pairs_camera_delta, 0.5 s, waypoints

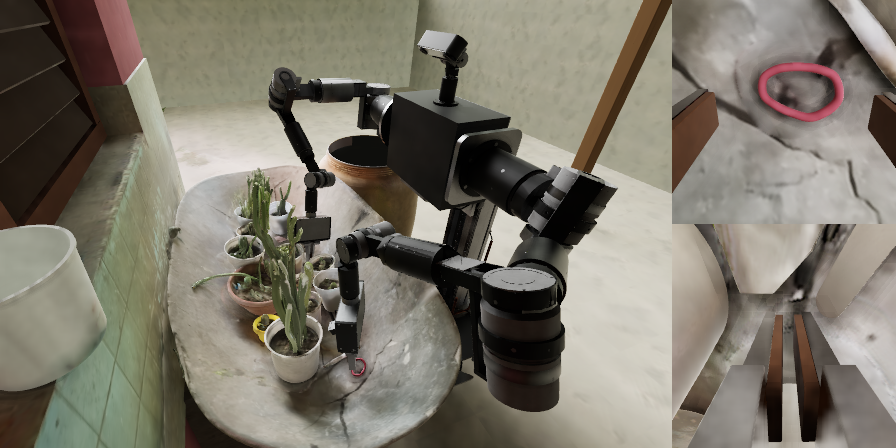R -95 136 1192, -4 98 20, 85 -7 53, 4. L 44 309 792, 8 88 46, 18 -47 86, 62. Camera 791, 0 -83 -56

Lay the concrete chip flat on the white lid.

R: position x=+15 y=-14 z=+14 rotation rx=+1.2 ry=+0.2 rz=-1.9 grip=+37 | L: position x=+0 y=+0 z=+0 rotation rx=-0.1 ry=+0.0 rz=+0.0 grip=+1
